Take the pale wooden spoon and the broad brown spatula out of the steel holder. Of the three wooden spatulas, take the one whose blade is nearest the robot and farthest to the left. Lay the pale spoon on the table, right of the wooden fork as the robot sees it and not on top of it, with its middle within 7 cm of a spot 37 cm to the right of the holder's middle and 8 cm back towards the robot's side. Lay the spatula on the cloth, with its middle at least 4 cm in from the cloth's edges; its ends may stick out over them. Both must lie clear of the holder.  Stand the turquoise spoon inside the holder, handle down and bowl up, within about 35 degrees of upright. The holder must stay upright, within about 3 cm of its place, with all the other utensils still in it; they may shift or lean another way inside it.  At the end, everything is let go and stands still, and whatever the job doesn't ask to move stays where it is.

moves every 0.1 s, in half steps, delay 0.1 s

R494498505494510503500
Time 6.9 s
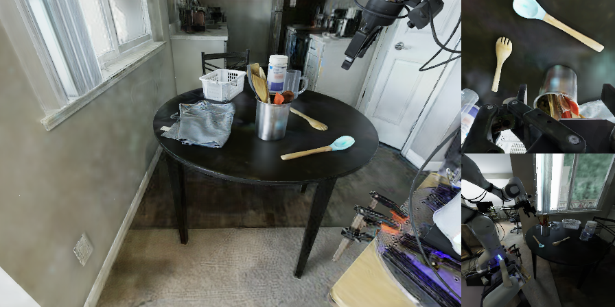C533 R586535418494594535430521431088e661452301

R487494509491520507500
R476488518481538512500
R464480525473552515500
R457476534465564517500
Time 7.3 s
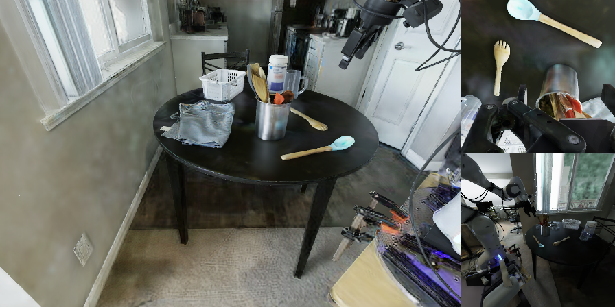C533 R585535418493594532423515438088e659451303

R452474541462570518500
R448476545460572518500
R446478545460572518500
R444480545458572520500
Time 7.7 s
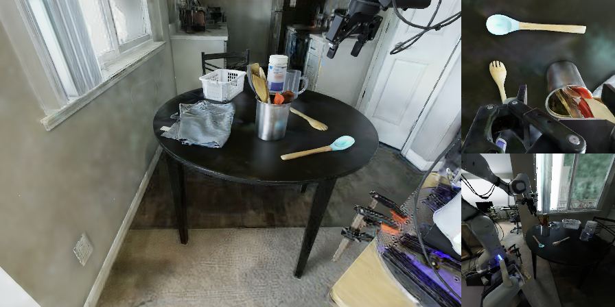C533 R579532423490598519406497466088e652446312

R444480544458574520500
R444482544458574520500
R446484543458572520500
R444486544458572520500
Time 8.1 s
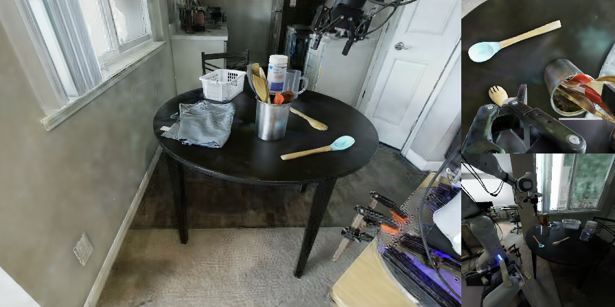C533 R571530429482598504402482508088e643443324

R444488544458572520500
R444492544458572520500
R444494544458572522500
R444498545458572522500
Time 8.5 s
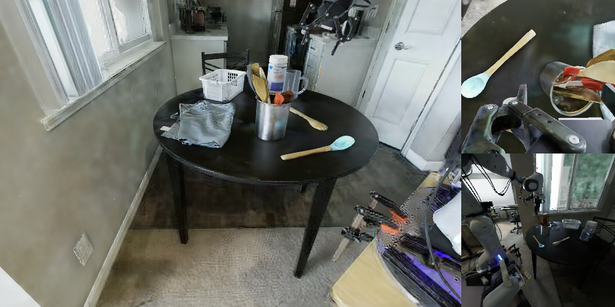C533 R563530434471595494414476545088e638443334

R444500545458572522500
R442504548458572522500
R440506548460574522500
R439510552460574522500
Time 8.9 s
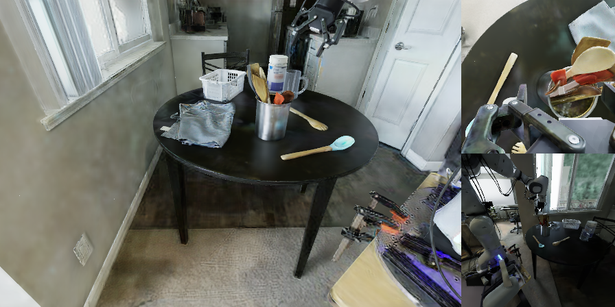C533 R556532439459591489435479573088e635443341

R439514554462574524500
R443514552464568522500
R449514551468564519500
R458506542473550517500
